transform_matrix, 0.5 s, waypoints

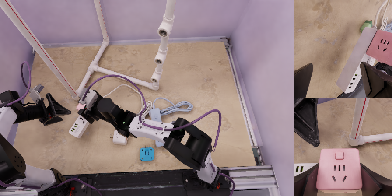R 310 196 144, 49 83 -25, 86 -50 3, 60. L 297 312 88, 42 -64 -65, 10 -68 73, 83. Camera -9 -49 909, 41 -2 -91, -5 -100 0
right matrix: 0.104 0.864 0.492 0.310 0.227 -0.502 0.834 0.196 0.968 0.025 -0.248 0.144; gripper: 0.060
left matrix: 0.903 0.104 0.416 0.297 0.370 -0.677 -0.636 0.312 0.216 0.728 -0.650 0.088; gripper: 0.083

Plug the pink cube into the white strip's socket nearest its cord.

right matrix: 0.107 0.865 0.491 0.311 0.217 -0.502 0.837 0.196 0.970 0.017 -0.241 0.135; gripper: 0.046
left matrix: 0.903 0.103 0.417 0.297 0.370 -0.676 -0.637 0.312 0.216 0.729 -0.649 0.088
